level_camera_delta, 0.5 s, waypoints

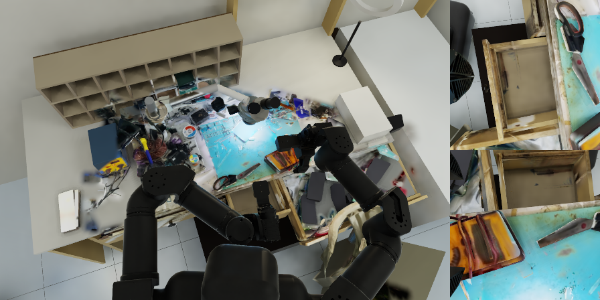R 273 1143 465, -20 98 -6, -21 2 98, 94. L 139 1122 233, 1 97 25, 99 -4 13, 0. Camera 1222, 1 91 41, 100 -2 0

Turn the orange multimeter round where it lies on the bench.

R500507527499480491499 L507501494494484504500
